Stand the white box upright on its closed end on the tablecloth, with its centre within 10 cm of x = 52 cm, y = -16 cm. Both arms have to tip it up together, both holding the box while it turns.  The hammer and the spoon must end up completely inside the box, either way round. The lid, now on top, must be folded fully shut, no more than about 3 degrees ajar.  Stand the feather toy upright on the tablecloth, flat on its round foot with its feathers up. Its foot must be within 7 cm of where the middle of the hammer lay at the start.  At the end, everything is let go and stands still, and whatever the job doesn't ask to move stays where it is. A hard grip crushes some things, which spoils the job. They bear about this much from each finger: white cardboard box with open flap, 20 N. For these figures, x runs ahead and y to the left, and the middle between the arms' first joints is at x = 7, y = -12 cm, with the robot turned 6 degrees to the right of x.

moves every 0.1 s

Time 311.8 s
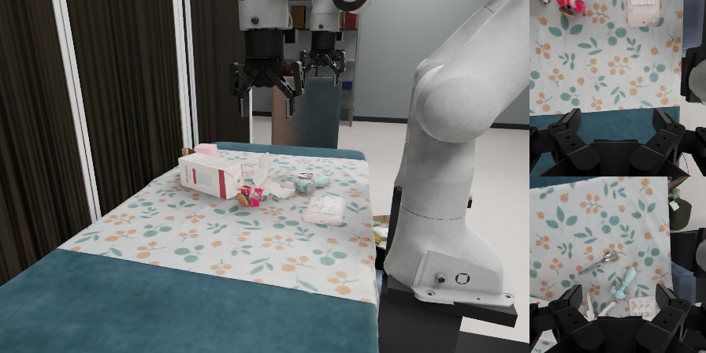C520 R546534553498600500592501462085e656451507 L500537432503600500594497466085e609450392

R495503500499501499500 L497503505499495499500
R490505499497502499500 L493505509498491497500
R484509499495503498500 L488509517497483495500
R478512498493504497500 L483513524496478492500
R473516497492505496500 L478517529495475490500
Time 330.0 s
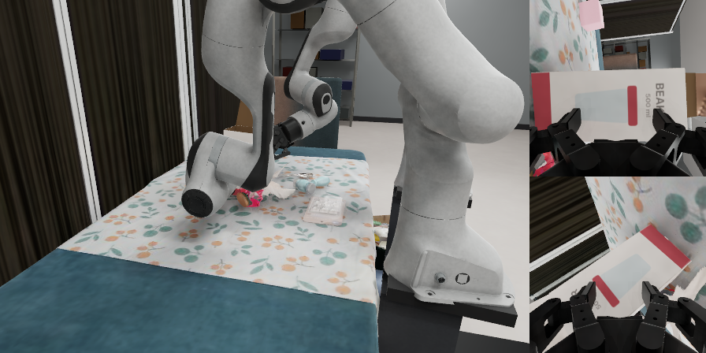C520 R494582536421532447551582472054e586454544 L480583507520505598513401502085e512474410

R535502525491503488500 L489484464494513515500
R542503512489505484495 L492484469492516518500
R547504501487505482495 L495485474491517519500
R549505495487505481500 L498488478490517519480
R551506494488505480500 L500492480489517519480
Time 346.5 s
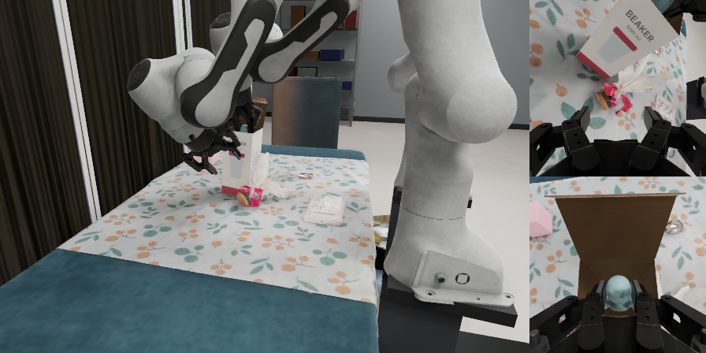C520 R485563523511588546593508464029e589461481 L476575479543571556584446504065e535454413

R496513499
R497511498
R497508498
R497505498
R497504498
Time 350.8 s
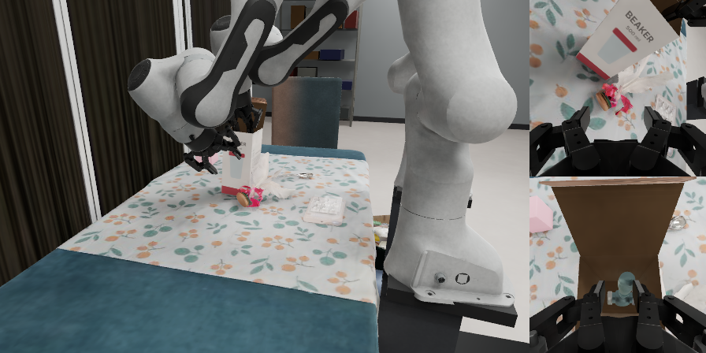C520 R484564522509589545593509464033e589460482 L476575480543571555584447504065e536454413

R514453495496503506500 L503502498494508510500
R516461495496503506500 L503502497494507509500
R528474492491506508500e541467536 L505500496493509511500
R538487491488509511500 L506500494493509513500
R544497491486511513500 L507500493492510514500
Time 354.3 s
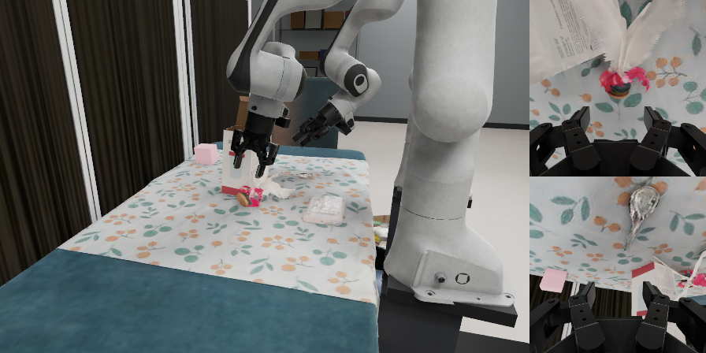C520 R529582557422561485524506403056e614443526 L488585489473596495580519443065e554447423

R522530492495503498500 L504505501499503504500
R524530492496503497500 L504505501499503504500
R524529491496503497500 L503504501499503504500
R524528491496503497500 L503504501499503504500
R524528490496503497500 L503504502499502503500
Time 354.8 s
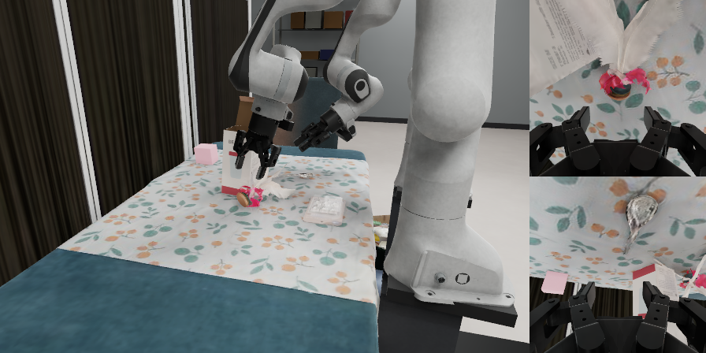C520 R530585557420558485521505402056e610444530 L489585490469595494577522440065e554448423

R524527490496503497500 L503503502499502503500
R523524490496502496500 L503503501499502502500
R522522491496501495500 L501502500
R521519491497501495500 L501502499
R520518491497501495500 L500502498
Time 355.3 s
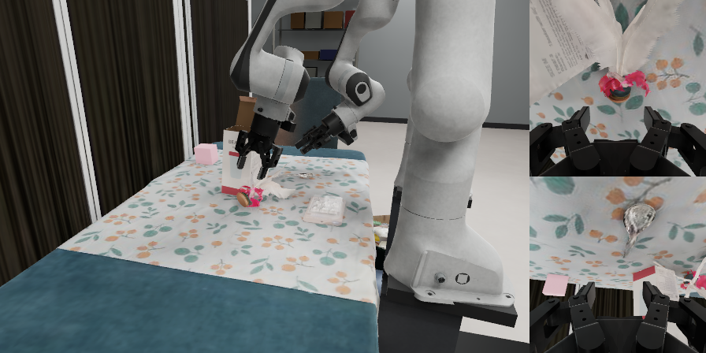C520 R531588557419557485520503402056e607444532 L490586491468595494576522439065e554448424

R520517491498501495500 L500502498
R520517491498501495500 L501502499
R518516492498501495500
R512511494499500497500
R506506496
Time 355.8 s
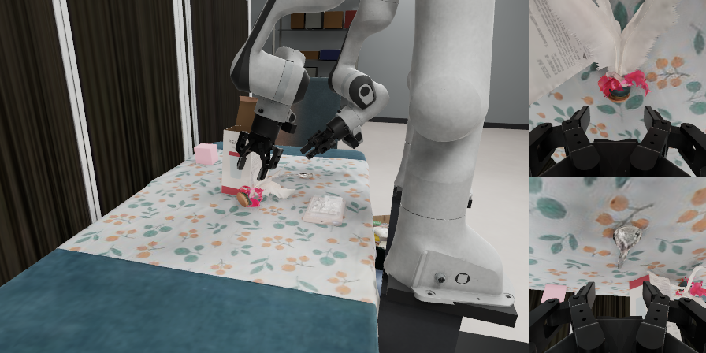C520 R536592555421560485519501402056e606445534 L490586491467594494576523439065e554448424

R501501498
R498499499
R498498500
R498498500
R498498500
R498498501
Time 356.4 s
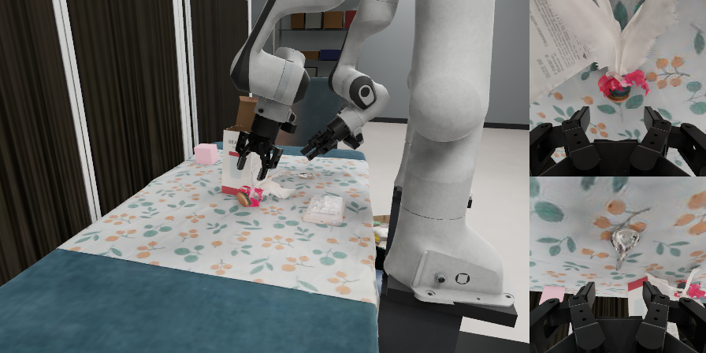C520 R536592555421560484520500402056e606445534 L490586491467594494576523439065e554448424

R498498501
R499498501
R499498502
R499498501
R499499501
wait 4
R504507499499502499500 L498507500
R507513498499503499500 L496515501500501500500
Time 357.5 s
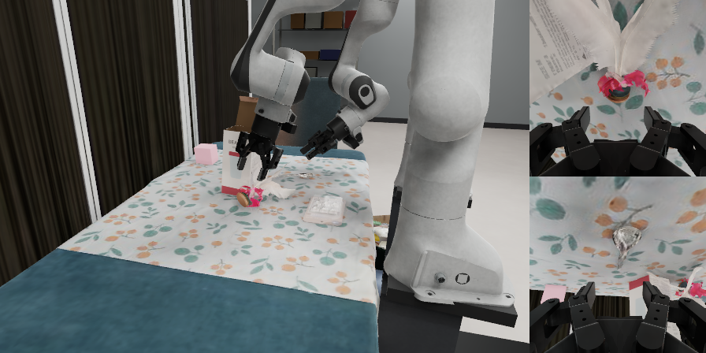C520 R535592555421559485519501402056e605445534 L490587491467594494575523438065e553448425

R513524496500505499500 L494528503500503500500
R517532493499506499500 L493536504500503499500
R516531492499505500500 L493534506
R512529493499503500500 L492532509500502499500
R507525497 L491528511
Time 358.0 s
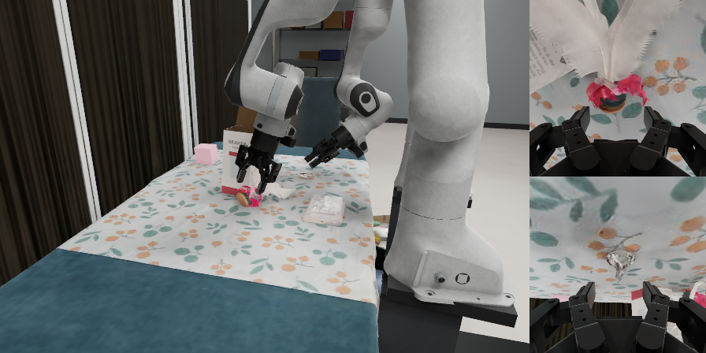C520 R539599553421560490513501401056e599447539 L489596489467594495573523436065e546452428

R504522499499502500500 L491524512
R501519501 L491520511500501500500
R500515502 L492515510
R498514502 L492512509
R497513502 L492511508
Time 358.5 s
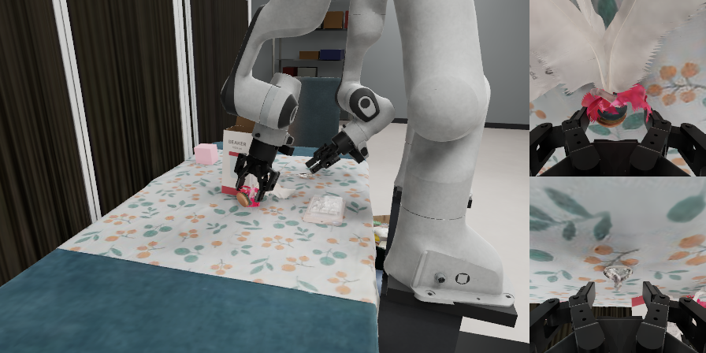C520 R539604553421560491512501401056e594450543 L488602490467594496573522435065e541455431

R496513501 L492511508
R496514500 L493512508
R496515499 L493513508
R497513499 L493510508
R497511498 L494508508
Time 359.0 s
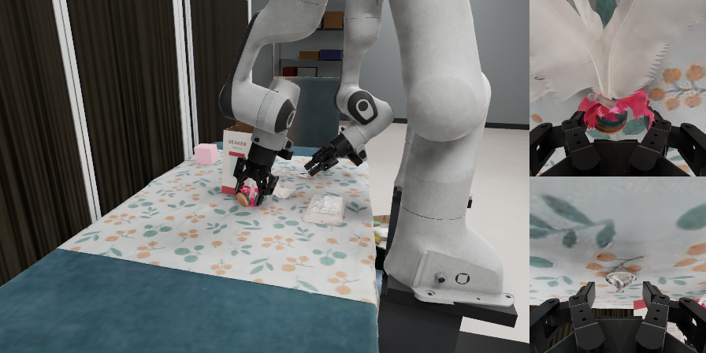C520 R539606553421560492511501401056e591452545 L487605491467594496573522435065e539457433

R498508498 L494505508
R498506498 L494503508
R498505498 L494502507
R499505497 L494502507
R499505498 L495502505
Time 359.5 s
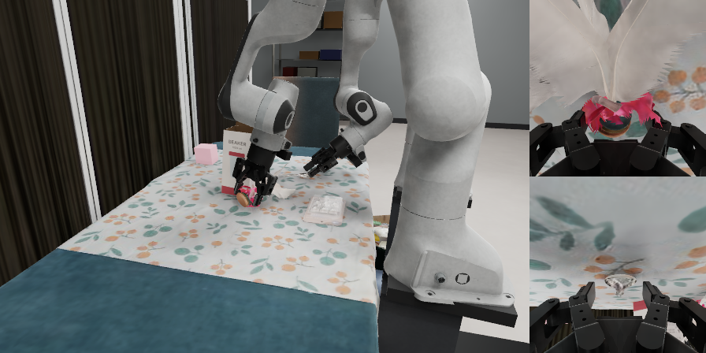C520 R538607553421560491512501401056e590453546 L487606492467594496573523435065e538458434

R500504499 L497503504
R500503500 L499502502
hold
hold
L500499499
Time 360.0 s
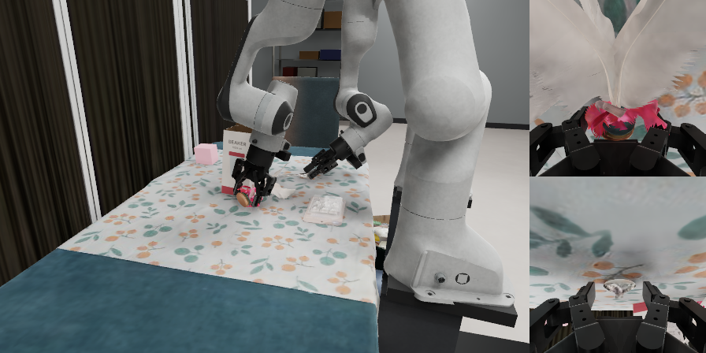C520 R538608553421560491511500401056e589454547 L486607493467594496573523435065e538459435

L500498498
L500498498
L500498499
L500498499
L500498499
L500498499
L500498499
L500498499
L500498499
L500498499
L500498499
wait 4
L501500498
L501501498
L501501498
hold
hold
hold
